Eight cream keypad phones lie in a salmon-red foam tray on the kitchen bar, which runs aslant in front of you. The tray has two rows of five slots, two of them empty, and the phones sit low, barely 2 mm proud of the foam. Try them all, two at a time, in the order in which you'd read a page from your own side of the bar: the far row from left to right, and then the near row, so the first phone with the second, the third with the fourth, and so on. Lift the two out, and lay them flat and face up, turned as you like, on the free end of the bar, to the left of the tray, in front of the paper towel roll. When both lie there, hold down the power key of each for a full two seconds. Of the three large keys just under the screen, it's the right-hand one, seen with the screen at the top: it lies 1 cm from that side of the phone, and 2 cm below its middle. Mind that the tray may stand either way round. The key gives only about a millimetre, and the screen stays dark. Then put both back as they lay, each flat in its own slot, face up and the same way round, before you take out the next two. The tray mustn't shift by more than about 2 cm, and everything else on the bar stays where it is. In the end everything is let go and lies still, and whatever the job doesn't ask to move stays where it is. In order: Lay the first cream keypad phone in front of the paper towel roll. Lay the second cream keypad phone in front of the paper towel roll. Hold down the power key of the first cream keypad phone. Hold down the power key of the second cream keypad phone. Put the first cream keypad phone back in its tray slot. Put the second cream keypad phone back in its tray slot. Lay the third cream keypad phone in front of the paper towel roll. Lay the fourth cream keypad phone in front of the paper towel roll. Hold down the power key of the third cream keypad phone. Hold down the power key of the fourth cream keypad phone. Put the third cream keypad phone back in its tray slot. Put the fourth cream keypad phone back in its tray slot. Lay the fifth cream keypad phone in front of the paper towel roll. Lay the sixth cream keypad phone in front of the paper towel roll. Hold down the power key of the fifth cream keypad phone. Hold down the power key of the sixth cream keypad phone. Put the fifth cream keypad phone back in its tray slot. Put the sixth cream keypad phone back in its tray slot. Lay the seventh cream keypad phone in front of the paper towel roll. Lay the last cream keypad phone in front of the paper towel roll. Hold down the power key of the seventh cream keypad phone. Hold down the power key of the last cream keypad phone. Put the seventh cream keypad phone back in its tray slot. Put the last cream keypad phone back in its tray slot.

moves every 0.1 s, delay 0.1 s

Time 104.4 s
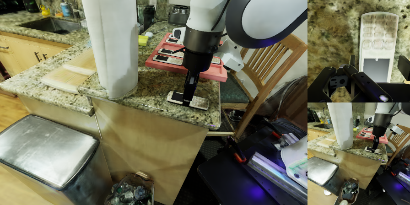C541 R535583344499600499470499405074e633458308

R512463522501499498509
R524466545
R533473563
R540484575500497498500
R543491580500497498500
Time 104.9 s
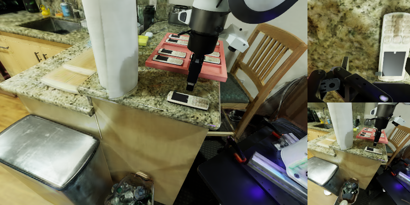C541 R540574357498600500469499405088e636458307

R543495580500496497500
R541496579500496497500
R539498579500496496500
R537499580500496496500
R535500578499496496500
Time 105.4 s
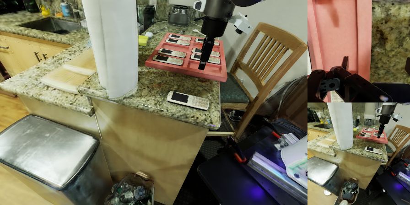C541 R555572387497600501468500405088e636458312

R533501577499496497500
R529505569498496497500
R526508563498496497500
R517515544499496496500
R510521529499496496500
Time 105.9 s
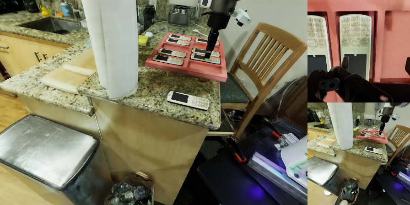C541 R567574412497600501468500405088e632459323

R503520516499496497500
R501517511500496498500
R501511509501496498500
R502506509501496498500
R502502508501496498500
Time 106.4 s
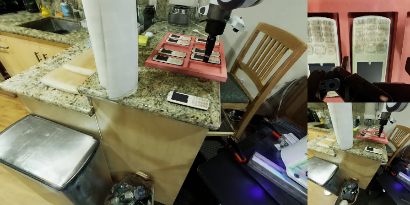C541 R569581415499600499468499405088e629460329

R502500507501496499500
R502499507501496499500
R502499507501496499500
R502499506501497499500
R501499505
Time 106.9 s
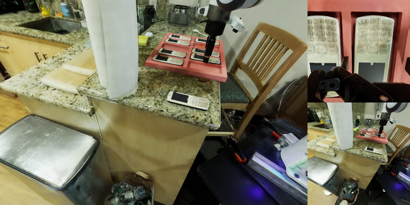C541 R569581416499600500470500405088e629461330

R500500503
hold
hold
hold
hold
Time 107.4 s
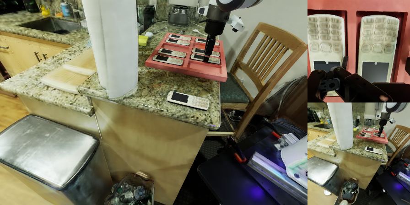C541 R569581418500600500472500404088e629461331

hold
hold
R501500499499500500460
R501501499499500500460
R500501499499500500460
R500502499500500500460
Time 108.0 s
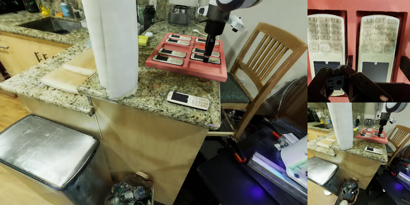C541 R569581417500600500472500404070e629461331

R502505502500501500460
R504508503500501500460
R504508503500501500460
R504509503500501500460
R504499503
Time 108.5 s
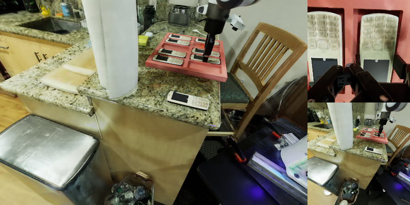C541 R568580417500600500472500404055e629461330

R504488503
R499476493
R493464482
R481466457
R470472436
R463482419
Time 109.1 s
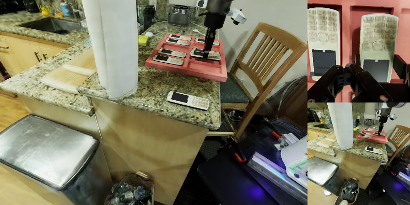C541 R563573412501600500474500404055e630460325

R463491411500503501490
R466495411500504501490
R469496413500504501490
R473500422500504501490
R476505429500504501490
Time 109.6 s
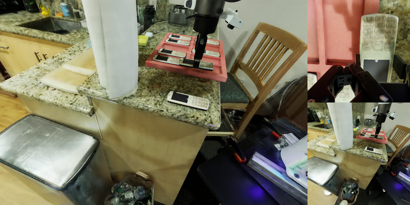C541 R546571381501600500475501403055e632458315

R484516446500504501490
R489526460500504502490
R496529477500504502490
R499529488499504502490
R500525494499504502490
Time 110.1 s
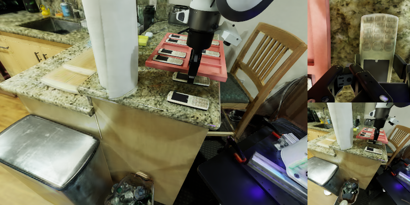C541 R542578367502600501474501403055e632458312

R500522496499504502490
R500514496499504501490
R500508497500504501490
R500506497500503501490
R500506497500503501490
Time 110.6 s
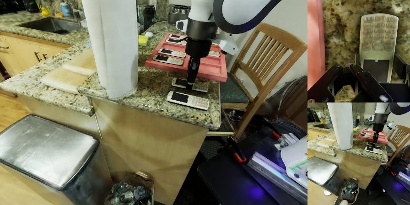C541 R542583367501600500474500403055e630459314

R500506497500503501490
R500506497500503501490
R500506497500503501490
R500506497500503501490
R500503498500503501514
R500502499500503501512
R500492499500503501514
R500482499500503501508
R502478479500503501500
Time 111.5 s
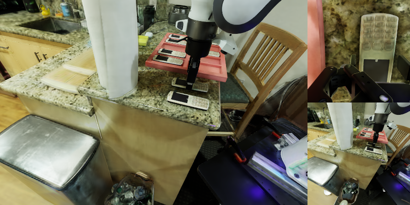C541 R541582367501600500474500403068e630459314

R506477458500503501500
R509483445499503500460
R511490441500503500460
R514497453500504500460
R515501466500504500460
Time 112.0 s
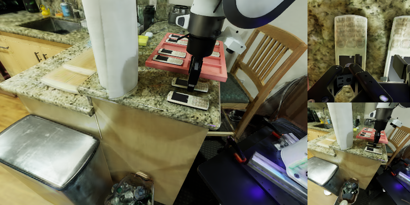C541 R540577354500600500475500403051e634458308

R513503479500504500460
R511504486499504501465
R508503490499504501475
R506502492499504501485
R505500493500504502495
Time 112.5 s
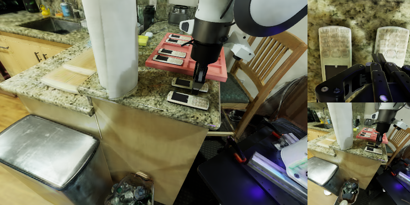C541 R542579349502600500474501403003e637458305

R504500493500503502500
R504500493500503502500
R504500493500503502500
R504499494500503502500
R503498496
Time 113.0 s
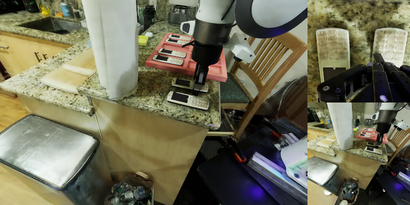C541 R542579348501600500473500404000e637458304

R502498499
hold
hold
hold
hold
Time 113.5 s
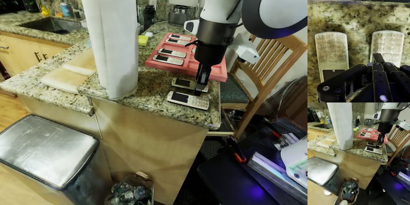C541 R543578347500600500471500404000e639458303

hold
hold
hold
hold
hold
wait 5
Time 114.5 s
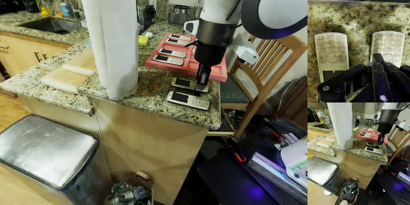C541 R544579347500600500471500404000e639458303

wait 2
R500503501
R500508501
R501512501
R501515501
R502514501
R503511501
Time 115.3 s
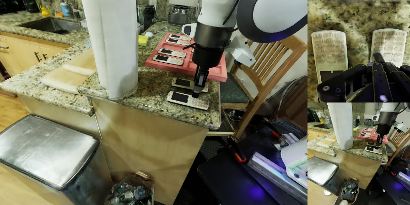C541 R542581347499600499471499404000e637458305

R504509501
R504509501
R504509501
R504509501
R504509501
R504509501
R504509501
R504509501
R504509501
R504509501
R504509501
R504509501
R504509501
R504509501
R504509501
R504509501
R504509501
R504509501
R504509501
R504509501
R504509501
R504509501
R504509501
R504509501
R504509501
R504509501
R502497500
R500484500
R505482516
R512482532
R520487547501498498500
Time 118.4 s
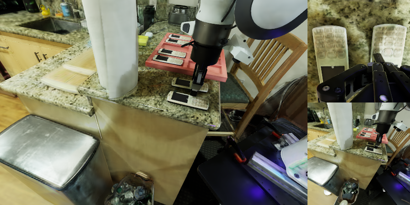C541 R541578350498600499470498404000e637458306

R524492555501498497500
R523497549501497497500
R518500539501497497500
R513503527500497497500
R509504519500497497500
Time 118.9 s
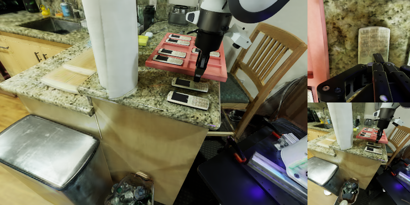C541 R547577366498600500471499404000e637458308

R506504512501497498500
R505504509501497498500
R504502506501497498500
R504501506502498499500
R503499506
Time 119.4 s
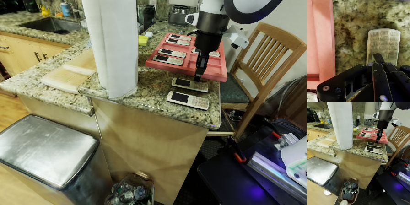C541 R548579368499600498473498404000e635458310

R504499506
R504499506
R504499506
R503499505
R502499503
hold
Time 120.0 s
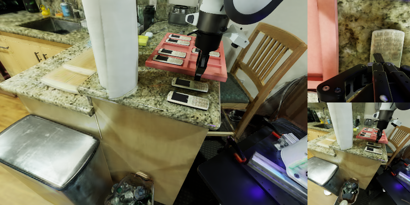C541 R549579370500600500474500404001e635458310

hold
hold
hold
hold
hold
hold
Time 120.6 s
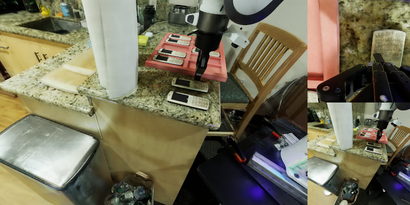C541 R549579370500600500474500403000e635458310

hold
R501504499
R501508500
R501512499
R502517499
R502517499
R501515499
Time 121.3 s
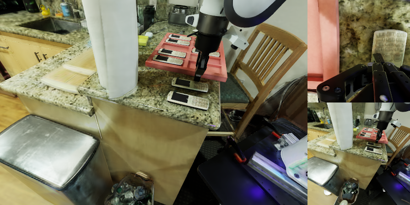C541 R549581370499600501475501403000e635458310

R501511499
R501509499
R501509499
R501509499
R501509499
R501509499
R501509499
R501509499
R501509499
R501509499
R501509499
R501509499
R501509499
R501509499
R501509499
R501509499
R501509499
R501509499
R501509499
R501509499
R501509499
R501509499
R501509499
R501509499
R501509499
R501509499
R500497499
R500485499
R493483485499501499540
R487481470499501499540
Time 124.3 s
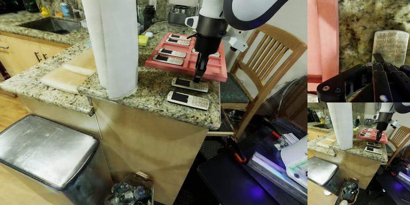C541 R548581370499600501475501403001e634458311

R479484451499502499540
R474487437498503499540
R474492435498503499540
R477496440498504499540
R484502456498504499540
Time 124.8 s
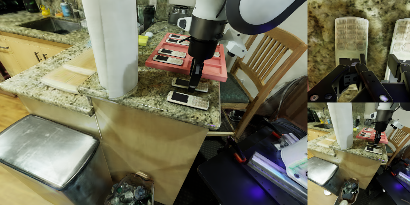C541 R539579352500600502475502403051e634458308

R489507469498504500537
R494509482497504500528
R496512490497505500518
R498511493497505500508
R498509494498504500500
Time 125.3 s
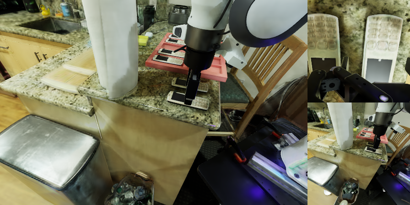C541 R537582346501600502473502404087e633458308

R498505495498504500500
R498501495499503501500
R498499495
R499499495
R500499495
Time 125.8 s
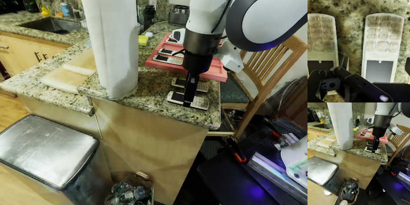C541 R536584345500600501472501404087e632458309

R500499495
R500499496
R500499497
R501498499
hold
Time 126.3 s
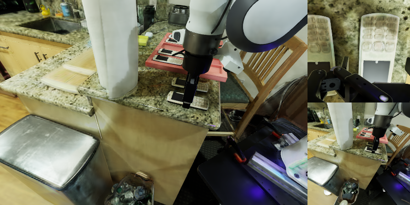C541 R536584344500600500471500404087e632458309

R501498501
R501498501
R501498501
R501499501
hold
hold
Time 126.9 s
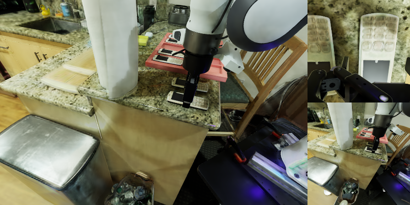C541 R536583344500600500470500405087e632458308

hold
hold
R500501500500500499460
R500501500500500499460
R500502500500500499460
R500502500500500499460
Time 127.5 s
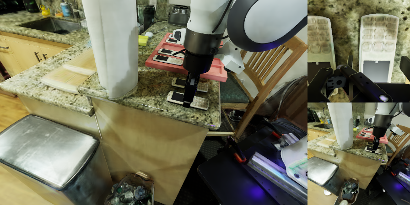C541 R536583344500600500470500405070e632458308

R500503500500500499460
R500503500500500499460
R500492500500500500460
R500482500500500500460
R505466509
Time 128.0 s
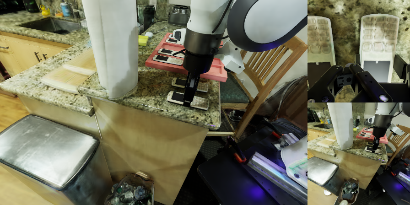C541 R536583344499600501470500405055e634458308

R510453518
R521457541
R530467560
R538482574
R542492582498498498490
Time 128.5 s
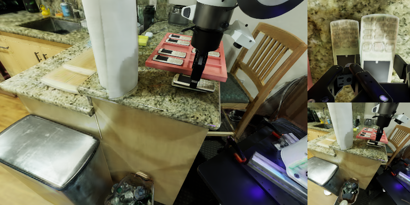C541 R542571356498600501469501405055e639458305

R543498582499497497490
R541500581499497497490
R535503574499497497490
R529506569499497497490
R520512555499496497490
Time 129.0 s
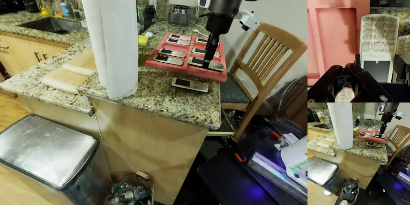C541 R558570385497600501468500405055e639458309

R513518544499496497490
R505520529500496497490
R500520520500497498490
R497515514501497498490
R497511512501497498490
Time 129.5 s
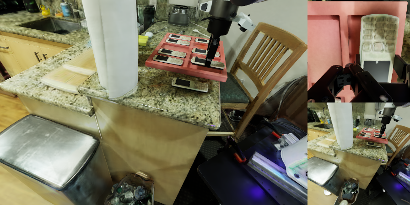C541 R564575395499600499469499405055e636458315

R498507511501497499490
R498504510501497499490
R498503510501498499490
R498502510
R498502510
R498502510
R499502509
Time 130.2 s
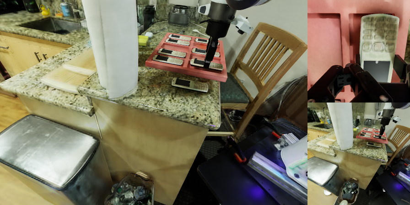C541 R563577396499600499470499405055e635458317

R499502507
R499501505
R499501502
hold
hold
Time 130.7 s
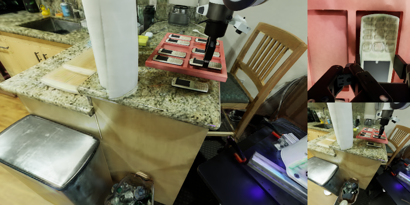C541 R563578398500600500471500404055e633458319

R500499498
R501499499
R501499499
R501499499
R501499499
R501499499
R501499499
R501499499
R501499499
R501499499
R501499499
R501499499
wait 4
R501500498
R501504498
R501507498
R500510499
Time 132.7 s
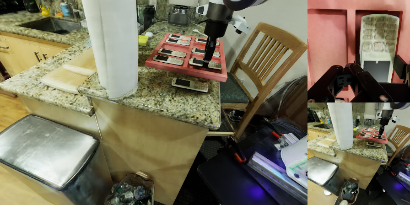C541 R563578398500600500471500404055e633458319

R499511500
R497510501
R497510502
R496508503
R496508503
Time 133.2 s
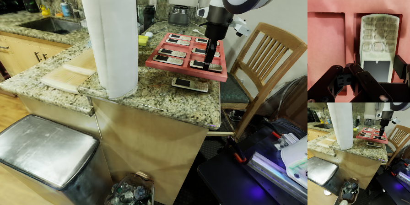C541 R564579397500600500471500404055e633458319

R496507502
R496507502
R496507502
R496507502
R496506502
R497504502
R497504502
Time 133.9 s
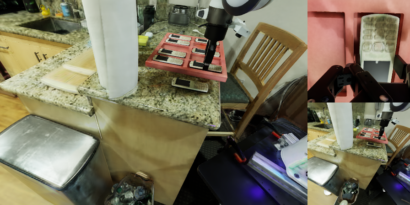C541 R564580397500600500471500404055e633458319

R499502501500501500514
R501500500500501500512
R500490500500501500533
R500481499500501500527
R488476482500500500518
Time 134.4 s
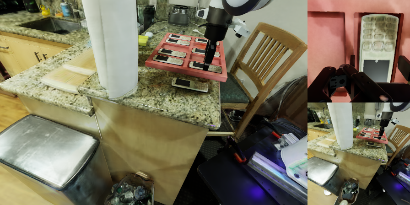C541 R563580397500600500471500404074e633458319

R477474464500500499509
R463478442
R453484427
R455494427
R460502431498500500500
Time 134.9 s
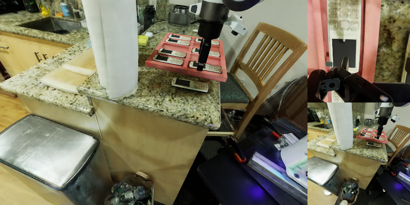C541 R549574380500600502473502404088e634458314

R474513450
R484521466
R492523482
R496523492497501501500
R497518496
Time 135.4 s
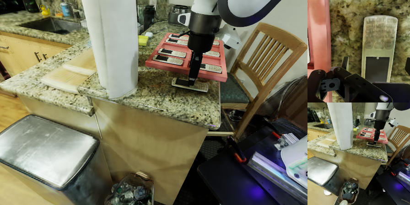C541 R542579368501600502474502404088e632458312

R497512497
R498506497
R498503497
R498501498
R499500498
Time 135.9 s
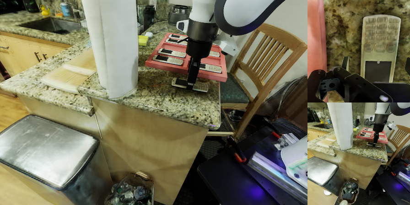C541 R542583367501600501474501404088e630459315

R499500498
R499500497
R499500497
R499500498
hold
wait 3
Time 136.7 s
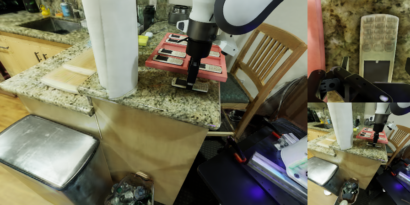C541 R542583367500600500473500404088e630459315

hold
R500501500500499500460
R500502500500499500460
R500502500500499500460
R500502501500499500460
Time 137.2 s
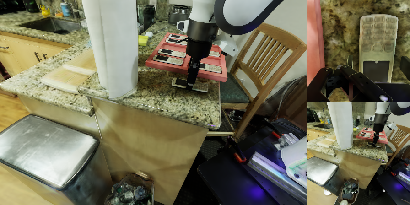C541 R542583366500600500473500404070e630459315

R500502501500499500460
R500502501500499500460
R500492501500499500460
R500482501500499500460
R504465509
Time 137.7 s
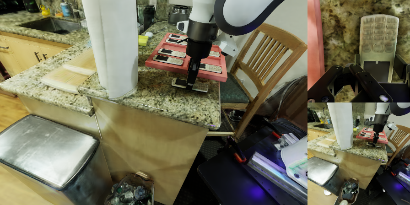C541 R542584366500600500473500404055e630459315

R509450516
R522452538
R534460556
R543475571500501499490
R547486578
